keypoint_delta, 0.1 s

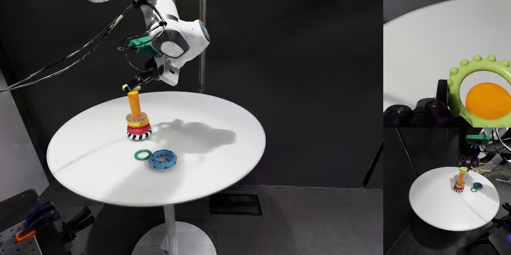R -223 270 792, -76 58 28, 35 2 94, 65. Camera 485, 0 49 87, 100 1 0

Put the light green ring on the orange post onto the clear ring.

R502499506515502542489499468
